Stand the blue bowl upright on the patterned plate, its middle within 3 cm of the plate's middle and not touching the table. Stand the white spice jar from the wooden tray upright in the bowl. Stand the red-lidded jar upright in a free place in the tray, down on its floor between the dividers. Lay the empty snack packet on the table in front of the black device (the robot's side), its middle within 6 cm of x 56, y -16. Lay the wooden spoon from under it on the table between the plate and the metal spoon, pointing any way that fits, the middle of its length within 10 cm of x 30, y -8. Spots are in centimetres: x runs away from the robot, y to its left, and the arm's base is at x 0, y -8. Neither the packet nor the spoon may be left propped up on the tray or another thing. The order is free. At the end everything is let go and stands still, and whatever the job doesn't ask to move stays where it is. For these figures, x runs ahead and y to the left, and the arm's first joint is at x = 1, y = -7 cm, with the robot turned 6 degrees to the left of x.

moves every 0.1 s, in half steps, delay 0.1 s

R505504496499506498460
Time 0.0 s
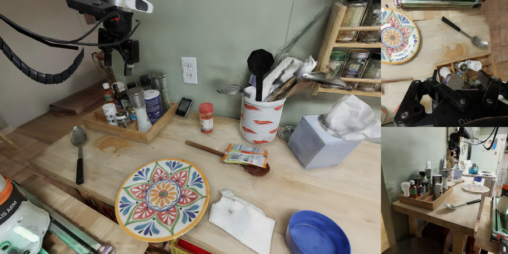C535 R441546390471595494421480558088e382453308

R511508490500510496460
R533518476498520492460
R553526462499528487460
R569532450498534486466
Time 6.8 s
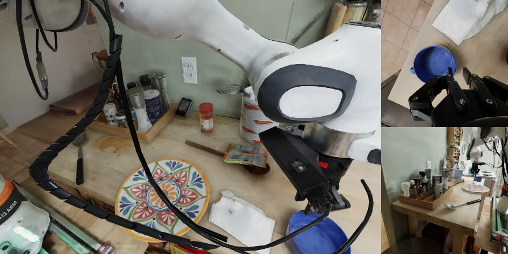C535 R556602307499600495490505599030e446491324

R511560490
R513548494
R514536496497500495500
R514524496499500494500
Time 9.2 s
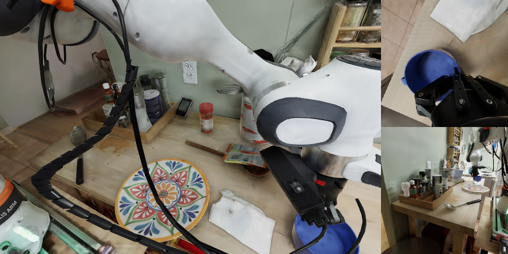C535 R559611306502600495490505599006e449496323

R485474500
R484476499
R482482500
R486488498
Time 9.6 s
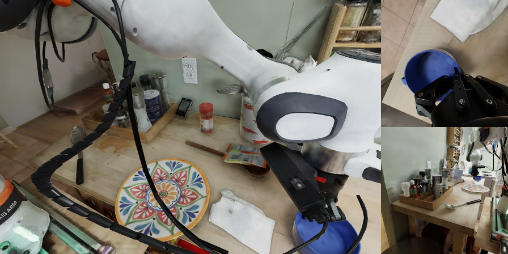C535 R559609306502600495490505599006e449495324

R490496498
R495502498
R499504498
R502504499
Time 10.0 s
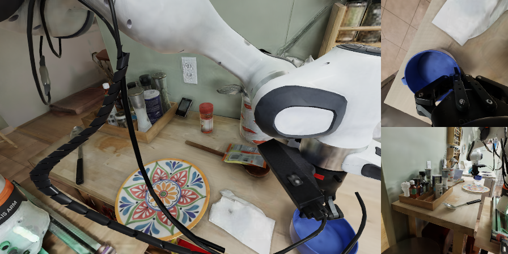C535 R557607306501600495489505599006e448494324

R504502500
R504502500
R504502500
R504502500
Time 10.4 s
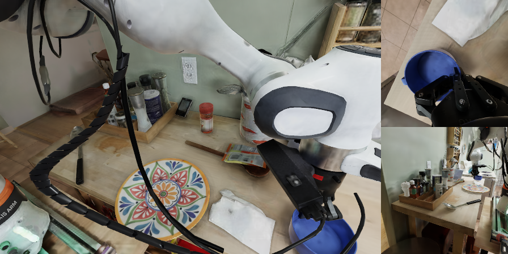C535 R556608306500600495490505599006e448493324

R506502499
R506502499
R506502499
R493492508
R481482516
R457472527
R433466536
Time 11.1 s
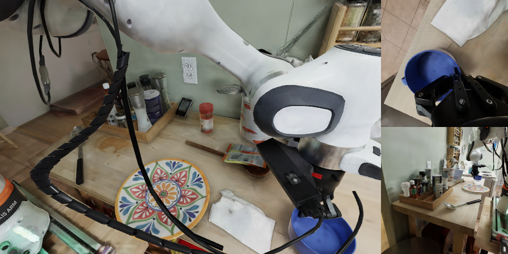C535 R556607307500600494490506599006e447492325

R413464541
R402468541
R395474540502506499494
R392480537503512496494
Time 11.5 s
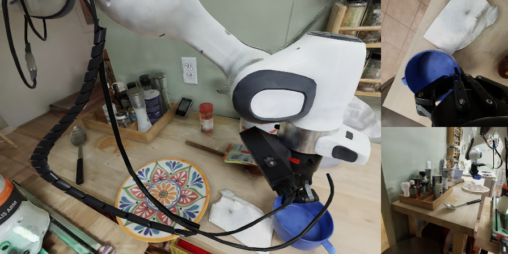C535 R545603314499600494490506599006e440484328

R392484537503518496494
R393486537503520496494
R394486538503522496494
R397486539502524495494
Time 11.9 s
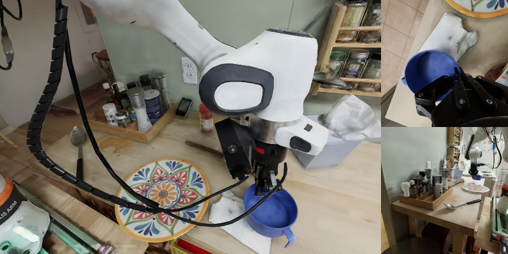C535 R533602319498600494498506600006e432477330

R397484539502526495494
R399482539502526495494
R398480537503526496494
R400478536503526496494
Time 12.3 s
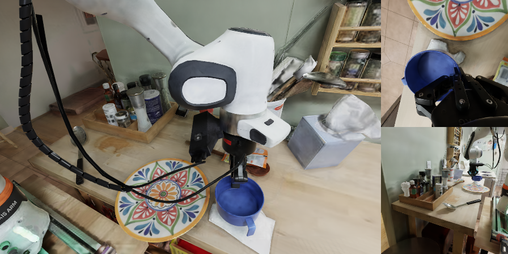C535 R520602325497600493511507599006e423470330

R402478535502528495494
R402478535504528494494
R401478538504528494494
R401478538505528496494
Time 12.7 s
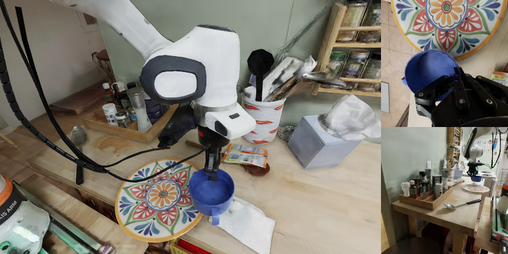C535 R507600330496600492525508596006e414464328

R402480537505528496494
R403482539506526495494
R405488538506526493494
R406494540506524493494
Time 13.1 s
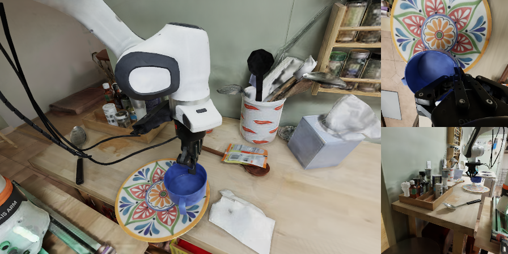C535 R493599336496600492538509592006e406459324

R416510537506522495494
R428522536506520495494
R452520525506514495494
R475528516505508496494
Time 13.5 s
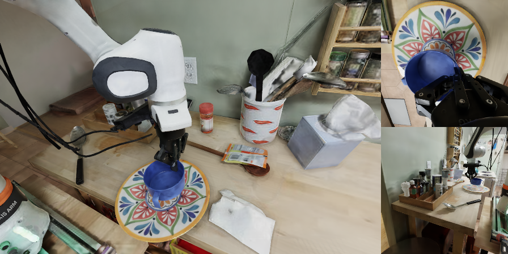C535 R481602341496600493548508588006e401457320

R491528509505504496494
R499530507505504496494
R503528507503504496494
R505530506
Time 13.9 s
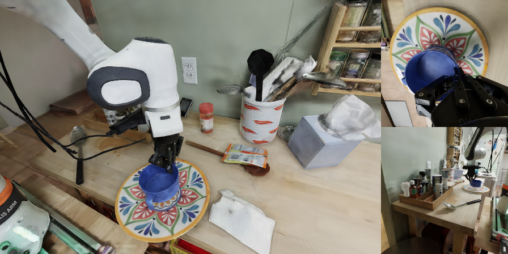C535 R478606341497600494550507586006e401457321

R507528506
R508526507
R508522507
R508520507
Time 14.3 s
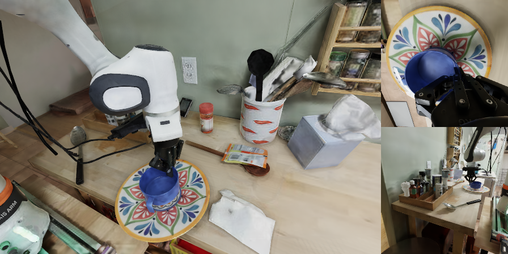C535 R478609342497600493551508586006e403459324

R509520505
R509516505505498497494
R511514504505498497494
R511510504505498497524
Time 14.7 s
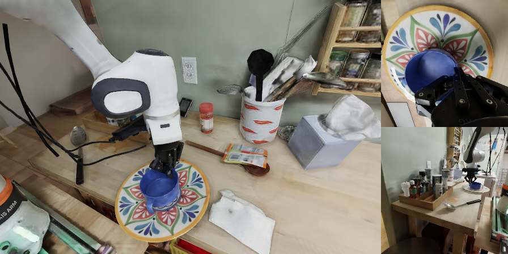C535 R477611342497600493552508585006e404459326

R510508502505496497524
R510504502504496498523
R510504502504496498513
R510504502
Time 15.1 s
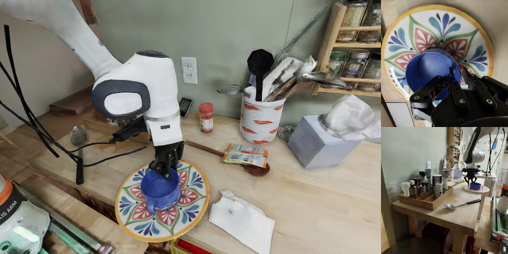C535 R478611342497600493551507585028e405459326

R510504502
R507504501
R506504499
R506502499
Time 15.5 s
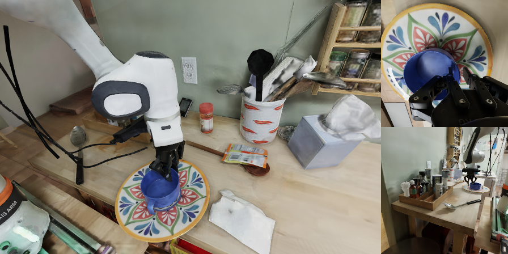C535 R478612342497600495550506586029e405460327

R504500498
hold
hold
hold
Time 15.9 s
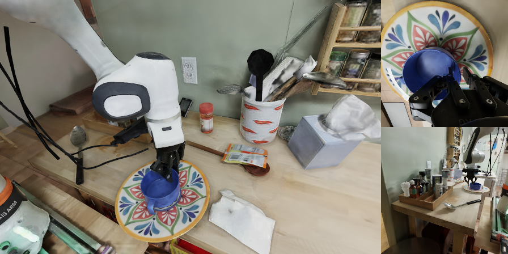C535 R479612342498600495550506586029e405460327

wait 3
R500488500
R501476502
R499448503
R496422502
R495398509
R494386516
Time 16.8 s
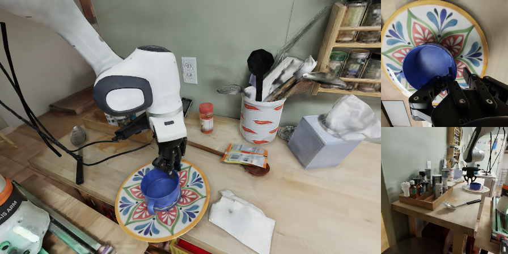C535 R481607343499600495549505587029e403459324

R502398537501506502500
R508418551
R515442566499506503540
R520462575496506502540
